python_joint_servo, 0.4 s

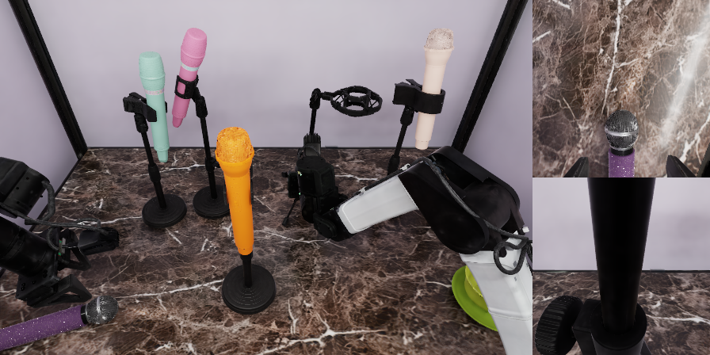R joints 43 132 78 41 38 8, 519 -104 105, 98 1 -19, 1 -100 0, 21. L joints -17 54 46 -63 17 51, 173 296 139, 21 -37 -91, -94 -35 -8, 58. Camera -171 -21 648, 77 2 -64, 2 -100 -1
right.servo_j([0.749, 2.303, 1.355, 0.713, 0.669, 0.144])
right.gripper.move(0.021)
left.servo_j([-0.292, 0.946, 0.811, -1.091, 0.292, 0.882])
left.gripper.move(0.058)

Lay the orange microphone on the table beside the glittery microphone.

right.servo_j([0.749, 2.293, 1.353, 0.682, 0.672, 0.143])
right.gripper.move(0.056)
left.servo_j([-0.365, 0.903, 0.886, -1.119, 0.403, 0.716])
left.gripper.move(0.063)
